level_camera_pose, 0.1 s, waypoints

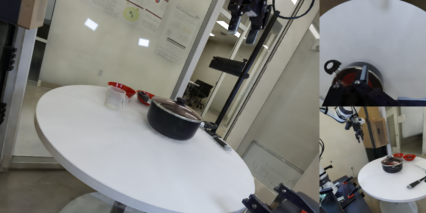R 171 -125 469, 14 99 0, -81 12 -57, 88. Camera 275, 10 24 97, 92 -38 0
R543469367514599500419512443088

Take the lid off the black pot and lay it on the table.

R541476387512599500419510442088
